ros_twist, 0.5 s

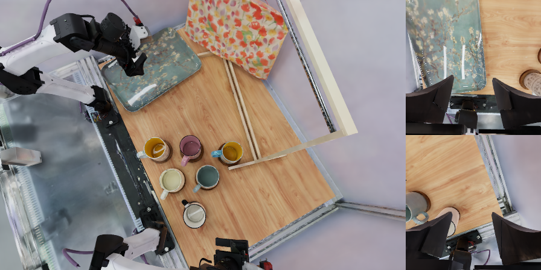R 227 -465 214, 45 -20 -87, -42 -91 -1, 79. L 242 285 243, 58 1 -82, 0 -100 -1, 80. Camera 253 -221 931, 11 20 -97, 89 -46 0

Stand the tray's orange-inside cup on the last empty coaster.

finished: true
